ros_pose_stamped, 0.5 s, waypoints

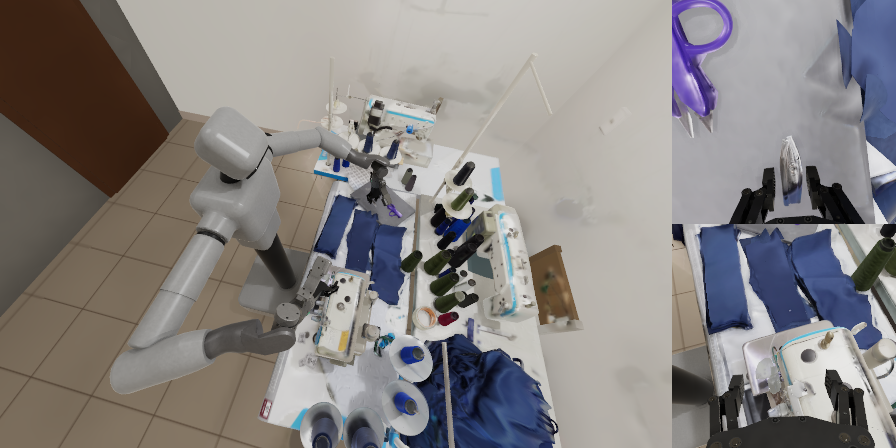R 347 -193 355, 20 71 -68, 96 -27 0, 72. L 469 414 32, 2 -3 -100, -77 -64 0, 28. Camera 434 -430 1129, -11 50 -86, 98 22 0
right_pose: {position: {x: 0.3469, y: -0.1927, z: 0.3555}, orientation: {x: -0.729, y: -0.553, z: -0.321, w: 0.243}}
right_gripper: {position: 0.0717}
left_pose: {position: {x: 0.4689, y: 0.4143, z: 0.0318}, orientation: {x: 0.904, y: -0.426, z: 0.017, w: 0.008}}
left_gripper: {position: 0.0280}

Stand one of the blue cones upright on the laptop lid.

right_pose: {position: {x: 0.3471, y: -0.1926, z: 0.3554}, orientation: {x: -0.729, y: -0.553, z: -0.321, w: 0.243}}
right_gripper: {position: 0.0720}
left_pose: {position: {x: 0.4597, y: 0.4156, z: 0.0797}, orientation: {x: 0.917, y: -0.390, z: 0.075, w: 0.022}}
left_gripper: {position: 0.0347}
